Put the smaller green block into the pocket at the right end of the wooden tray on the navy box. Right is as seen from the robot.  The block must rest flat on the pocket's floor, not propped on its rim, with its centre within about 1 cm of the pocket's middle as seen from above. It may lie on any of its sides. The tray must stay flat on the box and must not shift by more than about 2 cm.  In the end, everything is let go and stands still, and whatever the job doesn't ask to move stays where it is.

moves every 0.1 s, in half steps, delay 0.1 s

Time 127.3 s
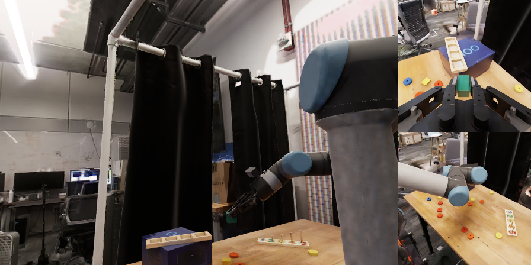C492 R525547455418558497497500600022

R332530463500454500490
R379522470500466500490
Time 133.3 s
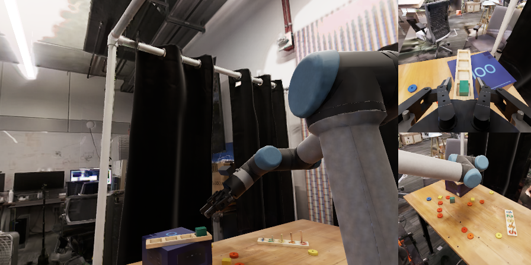C492 R506543451421557478474500597047

R507490502
R505496503
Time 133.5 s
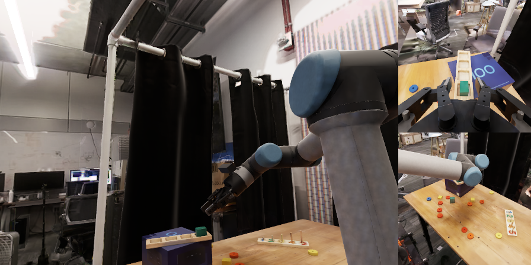C492 R506542451421557478474500597047

R503498503
hold
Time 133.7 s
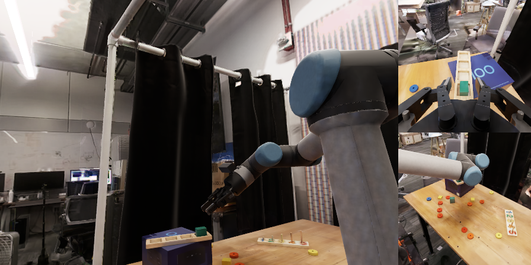C492 R507541451421557479474500597047

hold
hold
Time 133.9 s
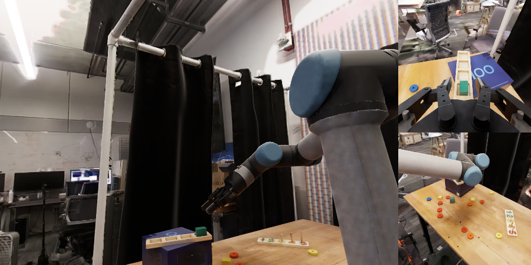C492 R507541451421558479474500597047

hold
hold
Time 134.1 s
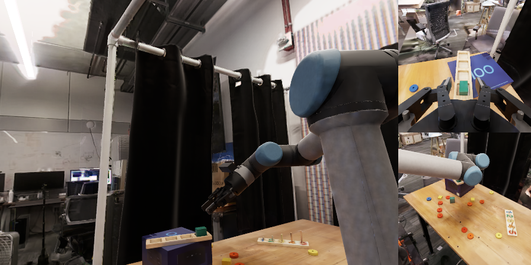C492 R507541452421558479474500597047

hold
hold
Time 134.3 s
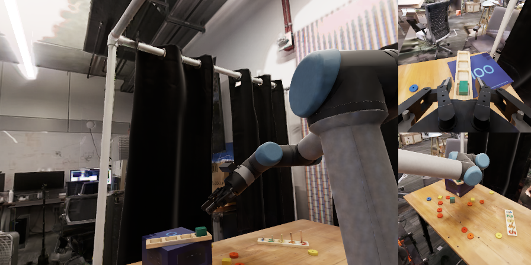C492 R507541452421558479474500597047

hold
hold
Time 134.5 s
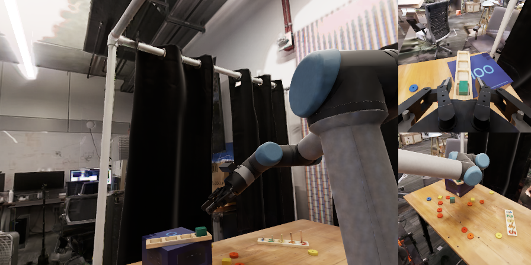C492 R507541452421558479474500597047

hold
hold
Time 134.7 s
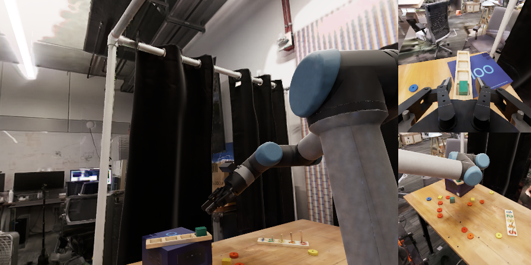C492 R507541452421558479474500597047

hold
hold
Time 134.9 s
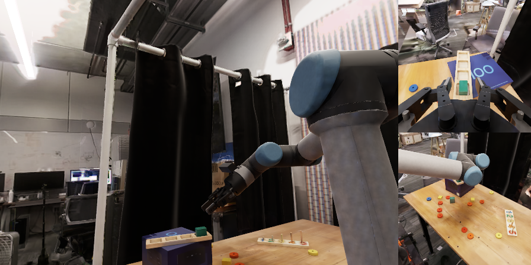C492 R507541452421558479474500597047

done
